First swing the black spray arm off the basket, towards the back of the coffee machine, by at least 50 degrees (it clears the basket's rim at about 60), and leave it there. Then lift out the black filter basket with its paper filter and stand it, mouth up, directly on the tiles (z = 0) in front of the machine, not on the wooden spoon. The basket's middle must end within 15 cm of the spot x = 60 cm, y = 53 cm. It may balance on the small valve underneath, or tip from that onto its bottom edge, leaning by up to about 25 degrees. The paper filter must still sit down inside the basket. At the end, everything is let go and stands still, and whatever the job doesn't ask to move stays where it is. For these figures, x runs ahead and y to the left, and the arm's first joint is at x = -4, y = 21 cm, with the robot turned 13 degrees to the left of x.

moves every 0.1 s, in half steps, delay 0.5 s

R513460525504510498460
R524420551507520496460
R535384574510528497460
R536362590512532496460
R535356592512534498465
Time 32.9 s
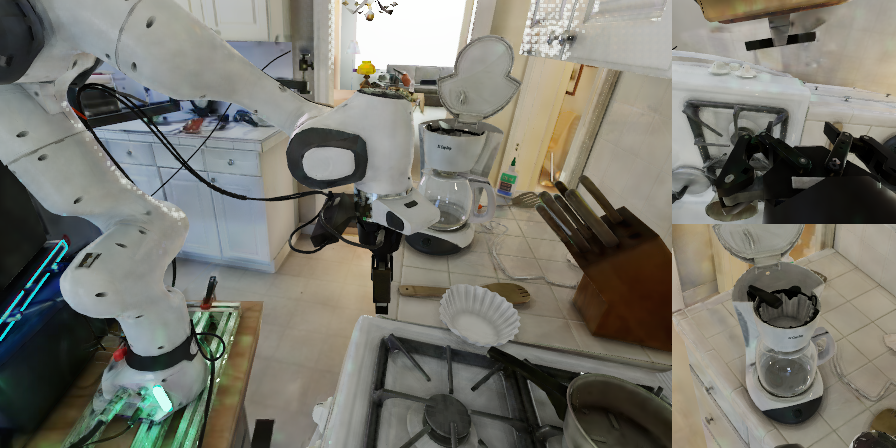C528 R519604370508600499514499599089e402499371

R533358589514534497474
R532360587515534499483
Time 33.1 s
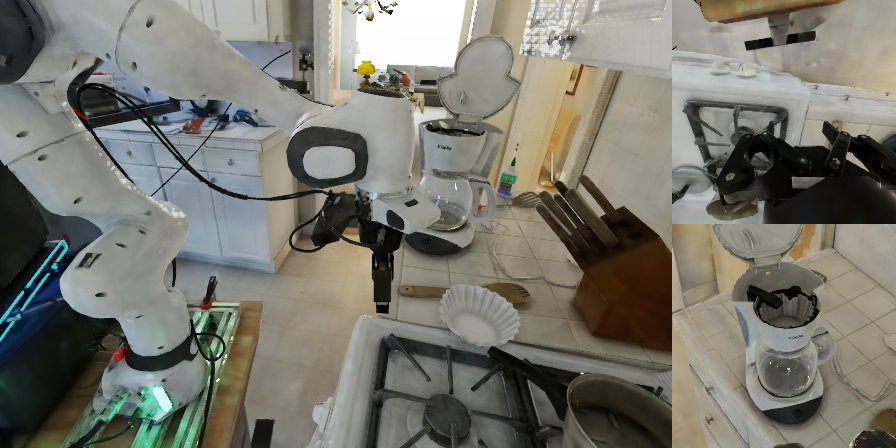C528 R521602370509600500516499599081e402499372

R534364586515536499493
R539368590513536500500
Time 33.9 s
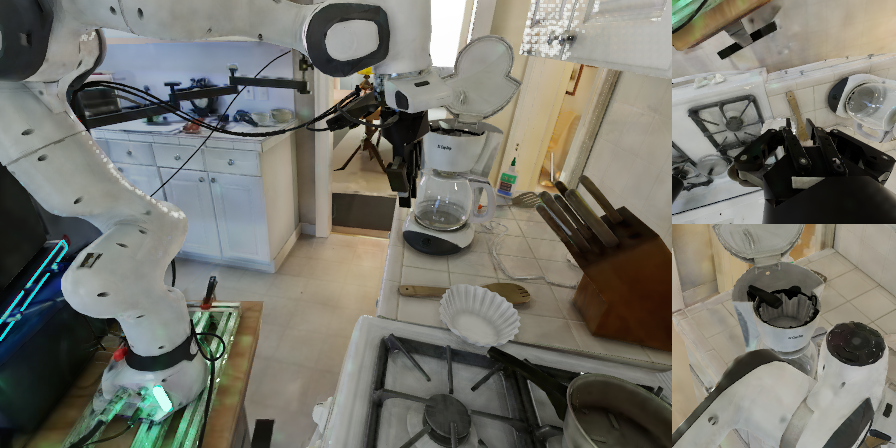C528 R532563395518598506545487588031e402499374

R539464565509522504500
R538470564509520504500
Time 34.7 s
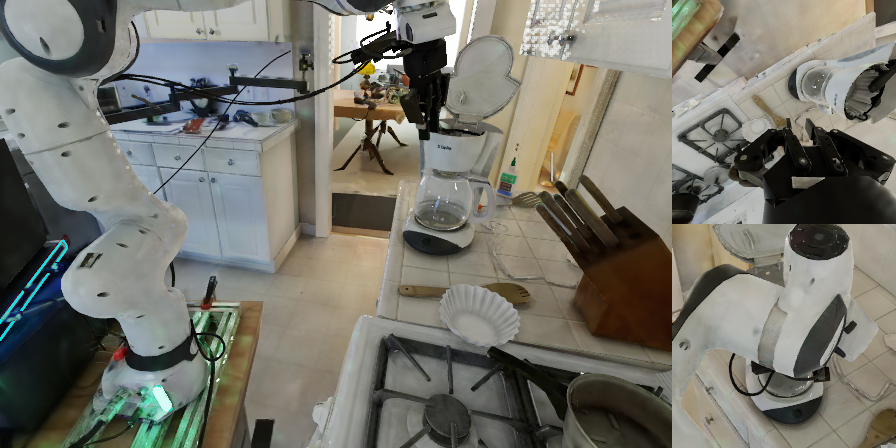C528 R545541421524596512566475570031e416498377

R542494564503518501500
R546498566504520500500
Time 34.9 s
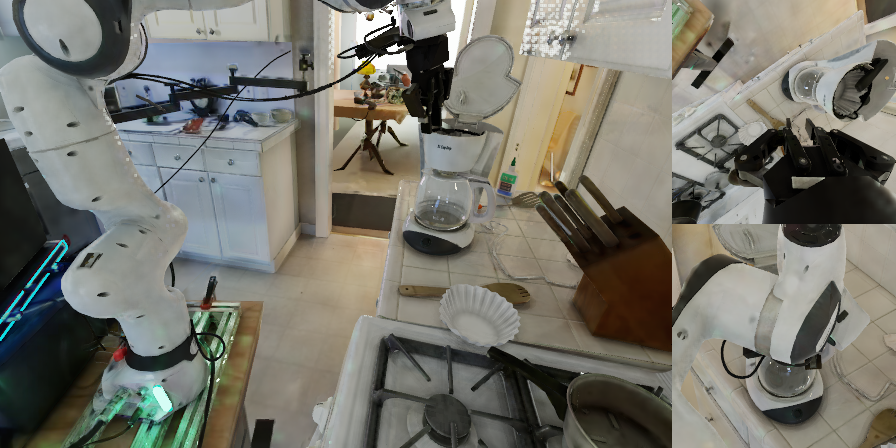C528 R547539427525596514570473566031e420499377

R551500571504520500500
R554502578505522497500
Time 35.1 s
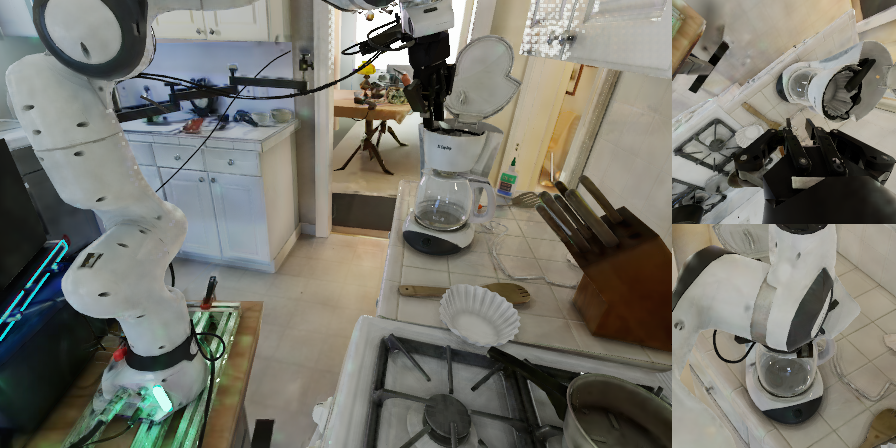C528 R550537432526596514572471563031e424499378

R549502567505518497500
R547502563505518497500
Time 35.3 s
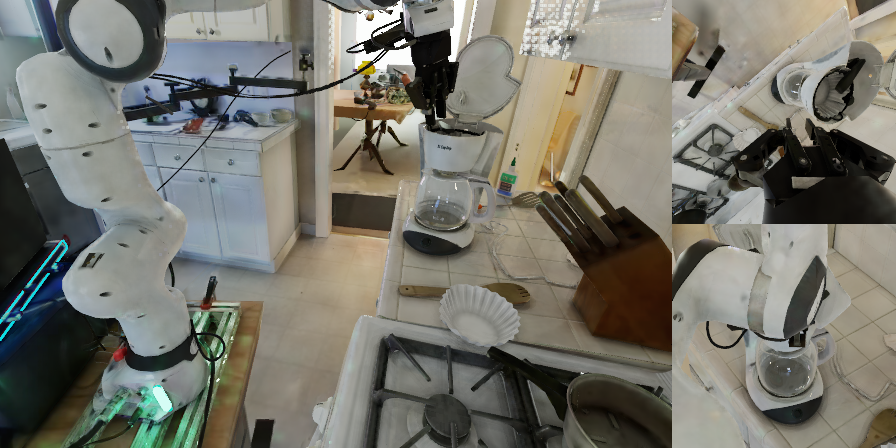C528 R552537437526596514575471559031e428500379

R544500554505516497500
R540498547505514497500
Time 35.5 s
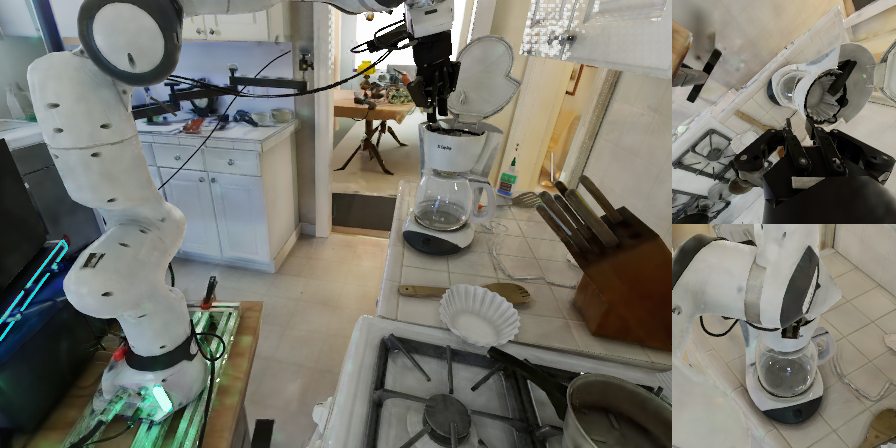C528 R555537442527595514577470556031e432501379

R536500542504512498500
R532500535504510498500
